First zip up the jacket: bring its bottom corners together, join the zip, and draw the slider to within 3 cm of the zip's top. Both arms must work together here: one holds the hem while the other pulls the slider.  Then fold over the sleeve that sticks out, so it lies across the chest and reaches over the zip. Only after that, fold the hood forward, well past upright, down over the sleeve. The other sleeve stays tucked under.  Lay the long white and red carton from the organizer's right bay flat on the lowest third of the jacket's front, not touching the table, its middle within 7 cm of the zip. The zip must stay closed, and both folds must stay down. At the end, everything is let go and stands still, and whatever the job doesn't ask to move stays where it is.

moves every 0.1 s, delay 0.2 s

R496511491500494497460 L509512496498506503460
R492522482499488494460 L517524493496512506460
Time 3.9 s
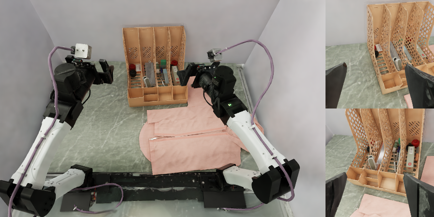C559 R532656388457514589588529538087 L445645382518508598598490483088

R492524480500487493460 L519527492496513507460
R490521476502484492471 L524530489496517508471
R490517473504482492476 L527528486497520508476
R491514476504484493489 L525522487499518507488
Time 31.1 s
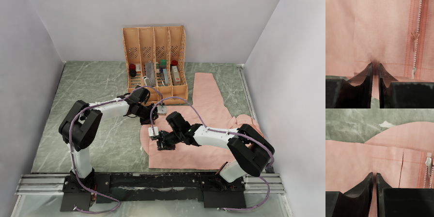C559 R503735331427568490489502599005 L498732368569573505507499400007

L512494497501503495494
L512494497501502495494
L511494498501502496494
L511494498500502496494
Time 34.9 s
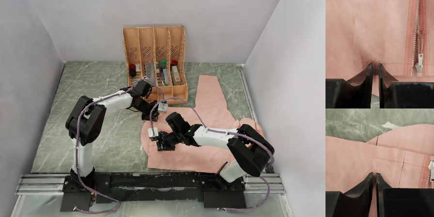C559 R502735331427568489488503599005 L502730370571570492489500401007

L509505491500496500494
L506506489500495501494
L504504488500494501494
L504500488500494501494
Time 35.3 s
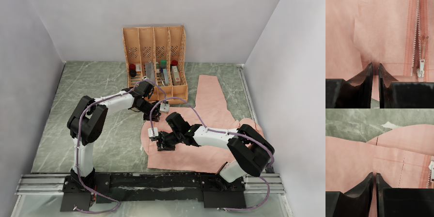C559 R502735331427568489488503599005 L503731370572569492490500401007

L503496489501493500494
L502496488501493501494
L503496489501495501494
L504496491501496501494
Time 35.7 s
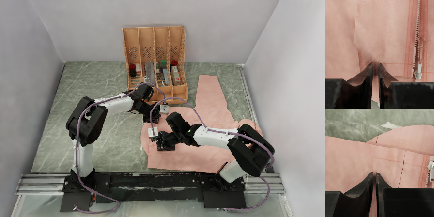C559 R502735331427568489488503599005 L503732369572569495493499400007

L505496493
L504497492
L504497492
L503497492
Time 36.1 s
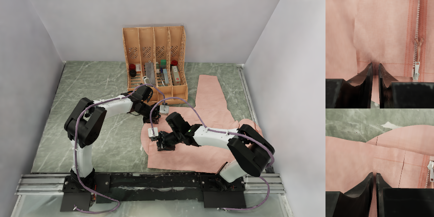C559 R502735331427568489488503599005 L503732368572569497496499400007

L503497493
L502498495
L500501496
L499503497
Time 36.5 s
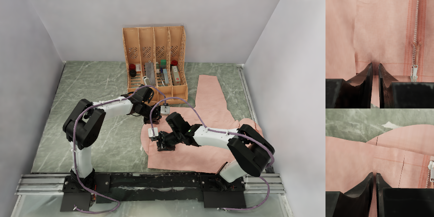C559 R502735330427568489488503599005 L504731367572569500498501400007

L499503498
L499502498
L499502498
L499502498
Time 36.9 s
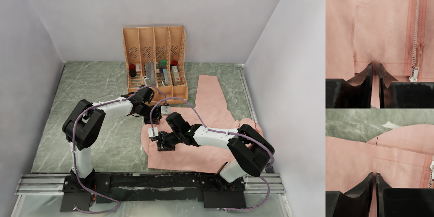C559 R502735330427568489488503599005 L504731367572569500499501400007

L499502498
L499502498
L499501499
L499501499
L499501499
L499501499
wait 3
L498501499
L496501500499501500494
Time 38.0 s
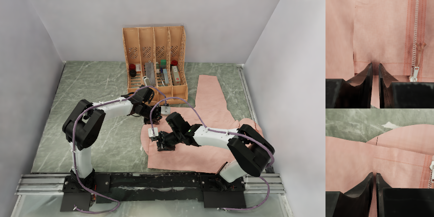C559 R502735330427567489487503599005 L504731367572570500499501400007

L494501500
L492500500
L493500500
L493500500
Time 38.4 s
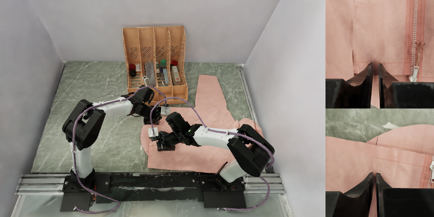C559 R502734330427567489487503599005 L504731366571570499498501400007

L493500500
L493500500
L494500500
L494500500
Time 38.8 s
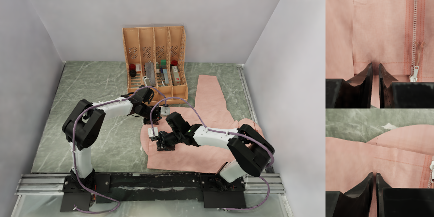C559 R502734330427567489487503599005 L504731366571570499497502400007

L494500500
L495500500
L495501500
L494500500
L493500501
L493501501
L493501500
L493501501
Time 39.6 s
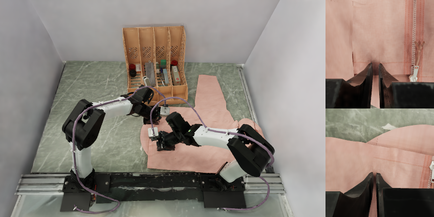C559 R502734330426567489487503599005 L503731367572569499496502400007

L493501500
L494501500
L494501500
L494501500
L494501500
R501501500 L494501500
L494501501
L494501501
L494501500
L493501501
L493501501498497501494
L493501501498497501494
L493501501498496501494
L492501501498495501494
R502501500 L492501501498494501494
R502502500 L493501502499495501494
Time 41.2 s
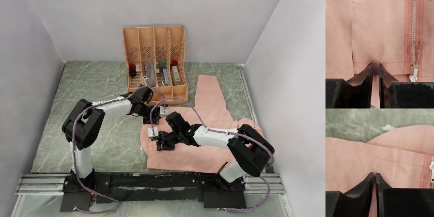C559 R502734330426567489487502599005 L503731367572569498496502400007

R503502501 L495501502499496501494
R503502501 L496502503499496501494
R503503501 L496502503500496501494
R504503501 L496501503500497501494
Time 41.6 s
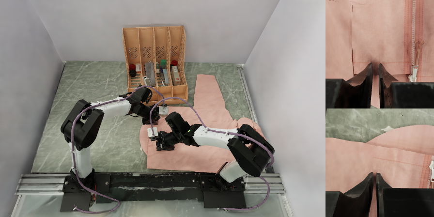C559 R501734330426566488486502599005 L502731366572569499498500400007

R504503501 L497501503
R503502501 L497501503
R504503501 L497501503
R503503500 L499501503
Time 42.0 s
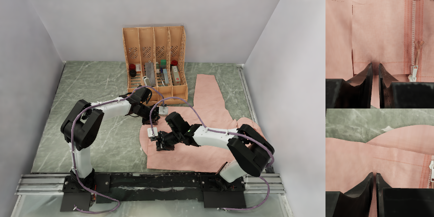C559 R501734330426566488486502599005 L502731366572569499498500400007

R503503501 L502500503
R504503500 L504500503
R504503501 L506500503
R503503500 L507500504501499501494
R503503500 L509499504
R503503500 L509499504
R503503500 L509499504
R503503500 L509499504
R503503500 L508500504
R502503499 L507500503
R501503498 L505502502
R500502497 L503504501
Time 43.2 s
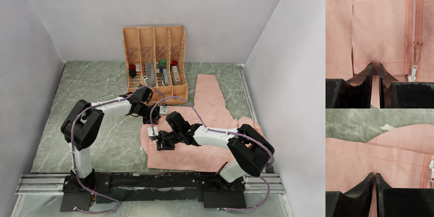C559 R502734331426567489488502599005 L503730367572569500499501400007

R499501496 L502503500
R499501496 L501501500
R499501496
R499501497
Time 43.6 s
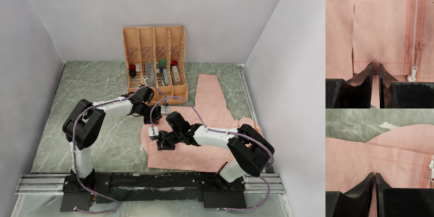C559 R502734331427568490488502599005 L504731367571570500500500400007

R499500497
R499500497
R499500497
R499500497
R499500497
R499500497
R499500497
R499500498
R499500498
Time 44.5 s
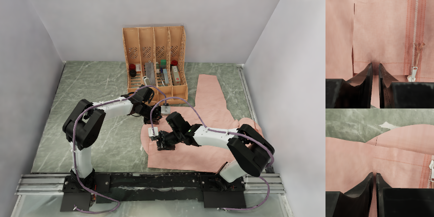C559 R502735331427567490488502599005 L504731367571570500500500400007

R500500498 L502499500
hold
L502499501
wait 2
L498499500
R500501499 L495500500
L493500501
L491500501
R500502499 L488500501
R500502499 L487500501
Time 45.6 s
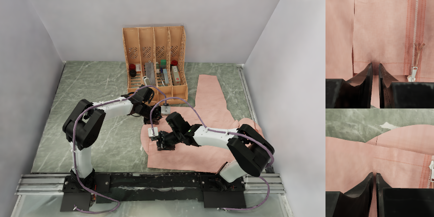C559 R502735331427567490488502599005 L504731367571570500500500400007

R501502500 L489499501
R501502500 L490499501
R502502500 L491498501
R502502500 L491498502
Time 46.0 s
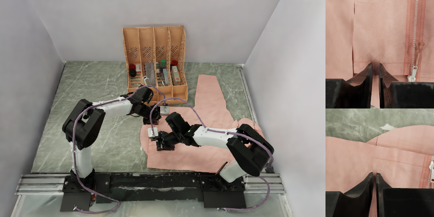C559 R502735331426567489487502599005 L503732367571570499500499400007

R502502500 L491498502
R502502500 L492498502
R502502500 L492498502
R503501500 L493498502
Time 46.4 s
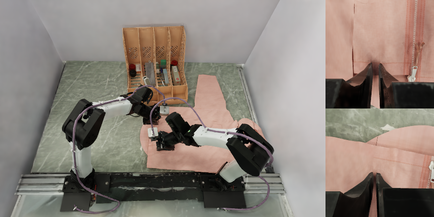C559 R501735331426566489487502599005 L503732367572569499499499400007

R503502500 L494498502
R504502500 L495499503
R504502500 L495500503
R504502500 L495501503
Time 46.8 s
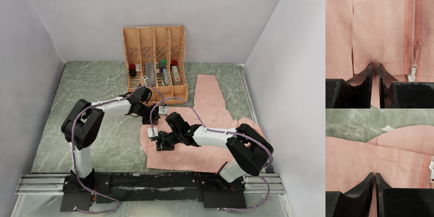C559 R501735331426566489487502599005 L502731366573569498498499400007

R503502500 L495501503
R503501500 L495501503
R503501500 L496501502
R504502500 L496501502
R504502500 L496502502
R503501500 L496502502
R504502500 L497502502
R504502500 L497502502
R504502500 L497502502
R504502500 L500502502
R503501500 L503502501
R503502500 L506502501
R503501500 L508503501
R503501500 L511503501
R503501500 L513503502
R503501500 L512503502
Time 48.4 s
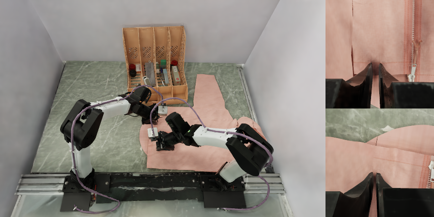C559 R501735331426566489486501599005 L502731367573568498498500400007

R502501500 L511502503
L510502504
L510502504
L510502504
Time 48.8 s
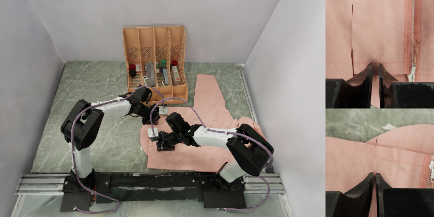C559 R502735330426567488486502599005 L502731366572569499498500400007

L510502504
L509502504
L507502504
L505502502
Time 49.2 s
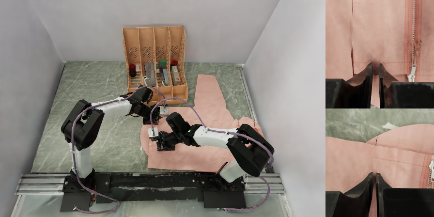C559 R502735331427567489487502599005 L503731366572570499498501400007

L504501501
L503499501
L503499501
L503499501
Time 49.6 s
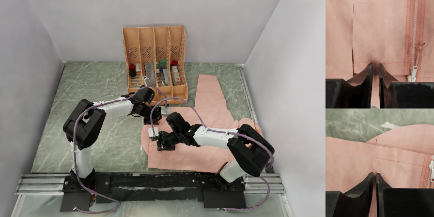C559 R502735331427567489488502599005 L504732367571571500500500400007

R498501499 L503498501
L503498501
R498501499 L503497501
R498501499 L502497501
R498501499 L502497500
R498501499 L502497501
R498501499 L502497501
R498501499 L502498500
R498501499 L502498500
R498501499 L502498500
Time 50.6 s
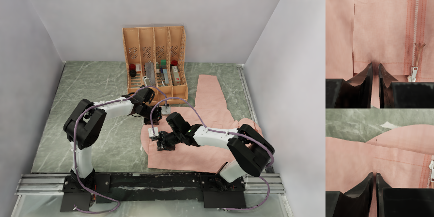C559 R502735331427567490488502599005 L504732367571571500500499400007

R498501499 L502498500
R498501499 L502498500
R498501499 L502498500
R498501499 L501498500
R498501499 L501498500
R498501499 L501498500
R498501499
R498501499 L499498500
R498501499 L497499501
R498501499 L496499501
R498501499 L494499500
R498501499 L493499500
R498501499 L492499500
R498501499 L491499499
R498501499 L489499499
R498501499 L489500499
R498501499 L489500499
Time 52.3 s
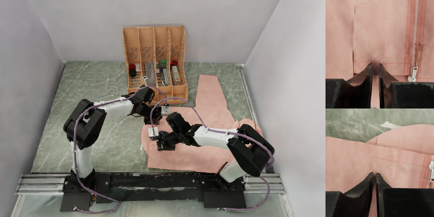C559 R502735331427567490488502599005 L504732367571570500500500400007

R498501499 L489501499
R498501499 L489501499
R498501499 L489501499
R498501499 L490501499
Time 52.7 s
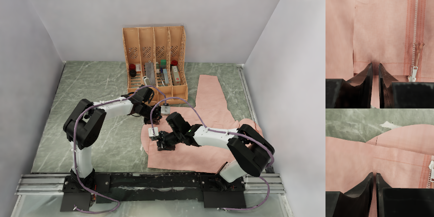C559 R502735331427567490489502599005 L504731367572569499499500400007

R498501499 L490501498
R498501499 L490501498
R498501499 L491502498499499503494
R498501498 L492503498499499503494
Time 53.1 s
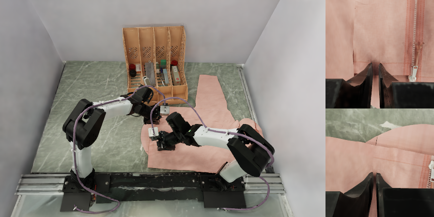C559 R502735331427567490488502599005 L504731367573568499499500400007

R498501498 L493504497498500503494
R498501498 L493504497498500503494
R498501498 L493504498499500503494
R498501498 L494504498499499503494
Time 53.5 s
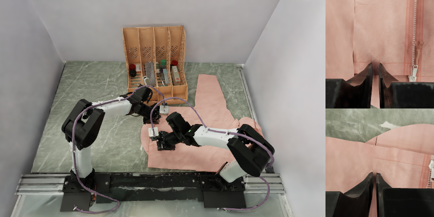C559 R502735331427567490488502599005 L503731367574568500499501400007

R498501498 L494504498499499503494
R498501498 L494504498499499503494
R498501498 L494504498499499503494
R498501498 L494504498499499503494
R498501498 L495504498499499503494
R498501498 L495504498499499504494
R498501498 L495504498498499504494
R498501497 L495504498498499504494
R498501498 L498504498498499503494
R498500498 L502504498498499503494
R498500498 L505504498498499503494
R499500498 L507503498498499503494
R499500498 L508503498498499503494
R499500498 L510503498498499503494
R499499498 L512503499498498503494
R499499498 L513503499498498503494
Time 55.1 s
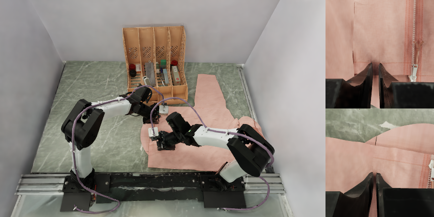C559 R502735331427567490488501599005 L503730368574567500498501400007

R499499498 L513503499499499503494
R499499498 L513503499
R499499498 L512503499
R499499498 L512503499
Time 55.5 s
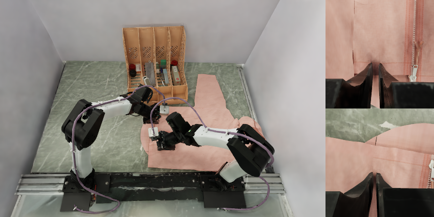C559 R502735331427567490488501599005 L503730368573569500499502400007

R499499498 L512503499
R499499498 L511503499
R499499498 L509504499
R499499498 L504503499
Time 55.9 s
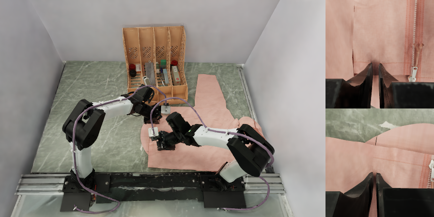C559 R502735331427567490488501599005 L505730367572570500499501400007

R498499497 L501503499
R498499497
R498499497
R498499497
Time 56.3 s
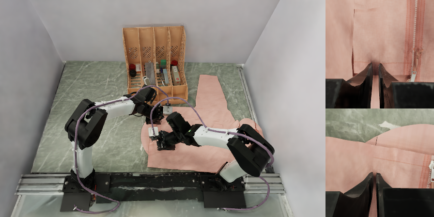C559 R502735331427567491489502599005 L506731367571570500499500400007

R498499497 L500501500
R499499497 L499502501
R498499497 L497501501
R498499497 L495501501
R498499497 L493501501
R498499497 L491501501
R498499497 L489501501
R499499498 L489501500
R499499498 L489501500
R499499498 L489500499
R499499497 L490500499
R499499497 L491500499
R499499497 L491500499
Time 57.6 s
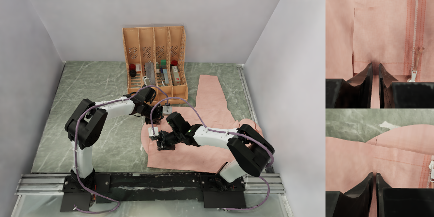C559 R502735331427567491489502599005 L505732367571570499499500400007

R499499497 L491499499
R499499498 L493499499
R499499498 L495498499
R499499497 L496498499
R499499498 L497498499
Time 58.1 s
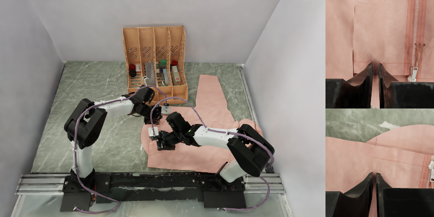C559 R502735331427567491489502599005 L504732367571570499499499400007

R499499498 L498497500
L498498501
L499498501
L499498501
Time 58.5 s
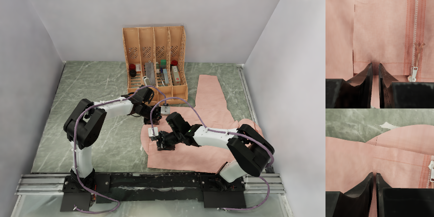C559 R502735331427567490488502599005 L504732367572570499499499400007

L499498501
hold
hold
hold
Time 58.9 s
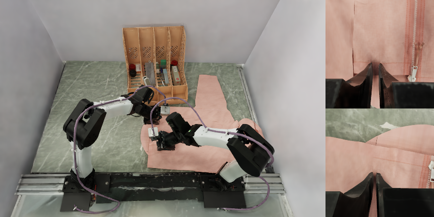C559 R502735331427567490488502599005 L504732367572569499499500400007

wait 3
R499498501 L500501502
R499498501 L500500502500501500494
R499498501 L500500503
L500500503
L501500505
L501501505
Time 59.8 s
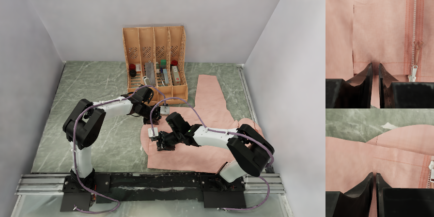C559 R502735331427567489487502599005 L503731367572569498498500400007

L501501505
L502502504
L502502504
L502502504
